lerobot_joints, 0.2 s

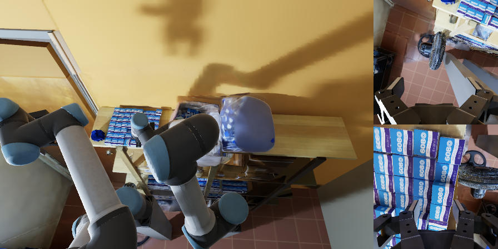R joints -143 -62 117 -161 -85 120, 373 264 52, 15 23 -96, -98 -10 -18, 47. L joints -143 -117 116 -90 -91 18, 163 498 355, 3 0 -100, 33 -95 0, 85. Camera -151 -36 1126, 51 3 -86, 5 -100 0
{"right_j1.pos": -143.3, "right_j2.pos": -61.7, "right_j3.pos": 117.4, "right_j4.pos": -160.6, "right_j5.pos": -84.7, "right_j6.pos": 120.2, "right_grip.pos": 56, "left_j1.pos": -143.3, "left_j2.pos": -117.2, "left_j3.pos": 115.8, "left_j4.pos": -89.9, "left_j5.pos": -90.5, "left_j6.pos": 17.9, "left_grip.pos": 100}

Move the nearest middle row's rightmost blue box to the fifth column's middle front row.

{"right_j1.pos": -142.8, "right_j2.pos": -59.0, "right_j3.pos": 112.5, "right_j4.pos": -159.3, "right_j5.pos": -84.0, "right_j6.pos": 105.2, "right_grip.pos": 56, "left_j1.pos": -143.3, "left_j2.pos": -117.2, "left_j3.pos": 115.8, "left_j4.pos": -89.9, "left_j5.pos": -90.5, "left_j6.pos": 17.9, "left_grip.pos": 100}
